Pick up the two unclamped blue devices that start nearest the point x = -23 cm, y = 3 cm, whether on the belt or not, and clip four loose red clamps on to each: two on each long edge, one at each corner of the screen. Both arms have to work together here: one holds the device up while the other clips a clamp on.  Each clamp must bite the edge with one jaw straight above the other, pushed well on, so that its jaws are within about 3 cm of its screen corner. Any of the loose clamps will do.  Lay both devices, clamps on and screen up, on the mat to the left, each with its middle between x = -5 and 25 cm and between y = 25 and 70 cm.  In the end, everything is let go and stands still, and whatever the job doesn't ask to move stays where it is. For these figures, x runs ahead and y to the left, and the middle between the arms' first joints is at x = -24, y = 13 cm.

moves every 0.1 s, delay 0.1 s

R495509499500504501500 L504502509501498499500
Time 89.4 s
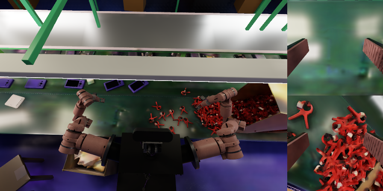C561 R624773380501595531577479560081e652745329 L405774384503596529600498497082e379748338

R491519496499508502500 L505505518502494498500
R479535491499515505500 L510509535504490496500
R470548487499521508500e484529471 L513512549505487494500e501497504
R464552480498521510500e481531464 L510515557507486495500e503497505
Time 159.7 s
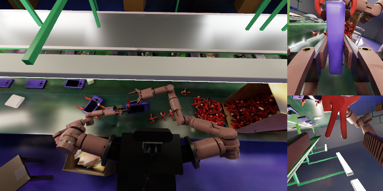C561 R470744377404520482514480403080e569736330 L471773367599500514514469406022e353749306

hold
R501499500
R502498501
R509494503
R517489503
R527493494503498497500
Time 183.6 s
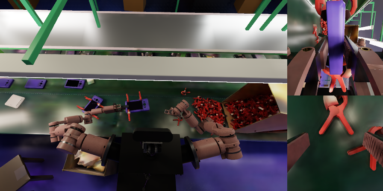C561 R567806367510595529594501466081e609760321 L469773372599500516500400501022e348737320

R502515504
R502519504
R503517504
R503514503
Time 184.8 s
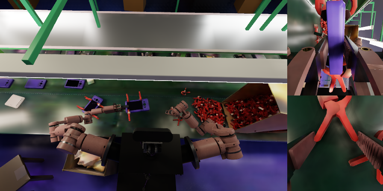C561 R568809369510595528594500466058e610760320 L469773372599500516500400501022e348737320

R478466483492486508460
R466469472488479513460
R458476463486476518475
R452482457485474522483
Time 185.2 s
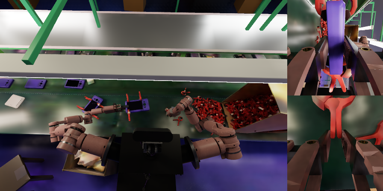C561 R554797358486598512599515493018e607758323 L469773372599500516500400501022e348737320

R451485455486476525483
R450486455487479528483
R450483456488484532490
R450479458489488535490
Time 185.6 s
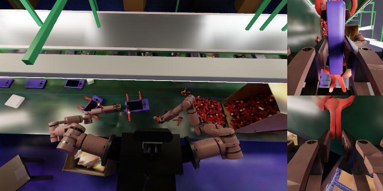C561 R532789339446583484581556518018e606763314 L469773372599500516500400501022e348737320

R450475465491496538490
R451473470492502540490
R458474481494510538490
R464476492494518536490
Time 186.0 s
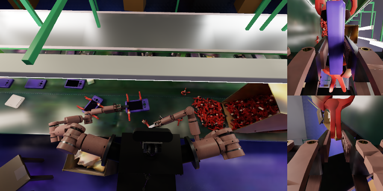C561 R512779328413544478542590515018e606768292 L469773372599500516500400501022e348737320

R475483503494523529490
R483490512494526523490
R489495517496521515490
R494500517496514508490
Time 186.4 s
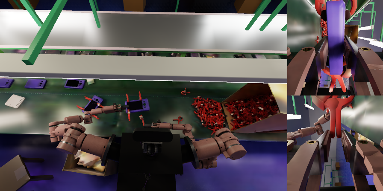C561 R502773332401503512503600501018e597764262 L469773372599500516500400501022e348737320

R497499513498506504490
R499500507
R499499503
R500500501
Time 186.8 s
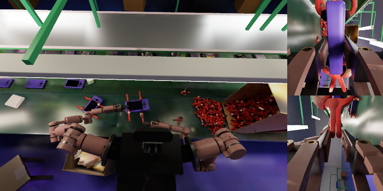C561 R501772336402500517500600501018e594762259 L469773372599500516500400501022e348737320

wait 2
R500500502500501499490
R500500503500502499490
R500500508500503500490
R499501512499504500490
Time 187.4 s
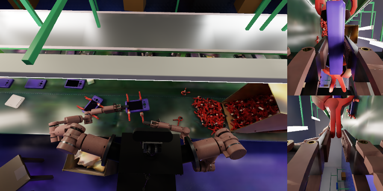C561 R501772338402500520500600500018e593762260 L469773372599500516500400501022e348737320

R498501515
R498500517e503506515
R498499516e504506515
R498500512
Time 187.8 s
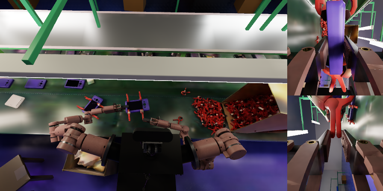C561 R501773345403501522501600500018e592763263 L469773372599500516500400501022e348737320

R498500507
R499500503
hold
hold
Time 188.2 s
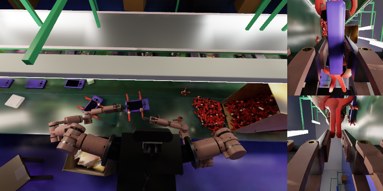C561 R500772346402500522500600500018e592764265 L469773372599500516500400501022e348737320

hold
hold
R500500500500500500540
R500500500500500500540
R500500500500500500540
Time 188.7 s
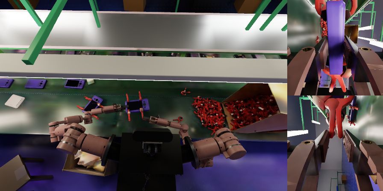C561 R500772346402500522500600499044e592764265 L469773372599500516500400501022e348737320

R500500500500500500537
R500500500500500500524
R500500500500500500514
hold
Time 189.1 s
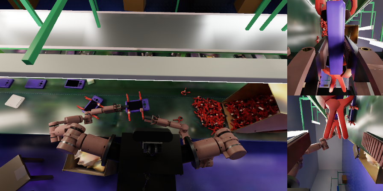C561 R500772346402500522500600499080e593764265 L469773372599500516500400501022e348737320

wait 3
R501500499
R502500498
R511500493
R519499488 L499501500
R534499489 L494508497499495502490
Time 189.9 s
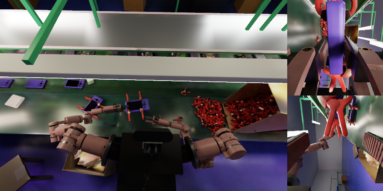C561 R504772344403501522500600500080e596764263 L468773372599500516500400501022e347737317

R546497490 L489515494498491504490
R556495496 L478526488496487507490
R562493502 L469532486496484509490
R555494504 L467536483495485509490
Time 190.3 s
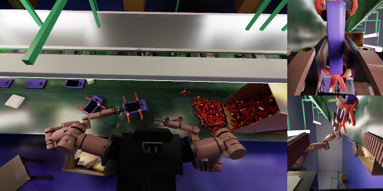C561 R527769342403500523500600500080e608765259 L460782369594511533510401504022e343738304

R546494503 L470536484495487509490
R529497501 L481535490497492506490
R514499500 L491533495499497503490
R505500500 L496525499
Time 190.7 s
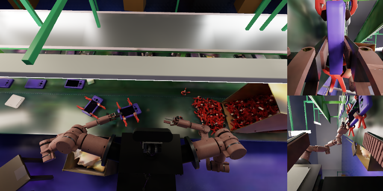C561 R540768343403501523501600500080e617766260 L451798364587521544519402510022e343740289

L499517500
L500510500499500501523
L500506500498500501523
L499506499497500504521
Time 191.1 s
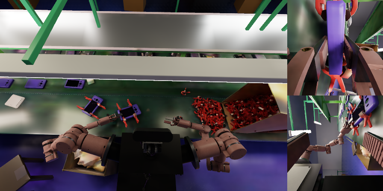C561 R541768343403501523501600500080e618766260 L451802365587522544519402510040e344742290

L499507499496500508505
L499506499495500509500
L498507499495500509500
L499505499497500507500
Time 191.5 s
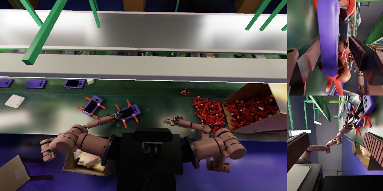C561 R541768343403501523501600500080e618766260 L451805364584536542532407517044e342739290

L500503499498500505500
hold
hold
hold
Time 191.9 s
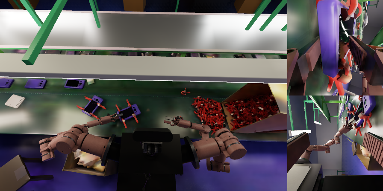C561 R541768343403501522501600500080e618766260 L451806364582540541536409518044e341738291

hold
L496500498
L492500496
L486498492
L481494490
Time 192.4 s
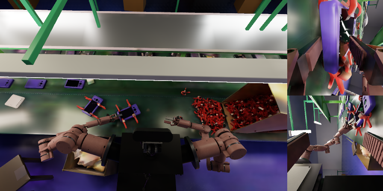C561 R541768343403501522501600500080e618766260 L448805363582540541536408518044e339735289

L481481489
L483469489
L483458483499500500537
L483451478499500500537
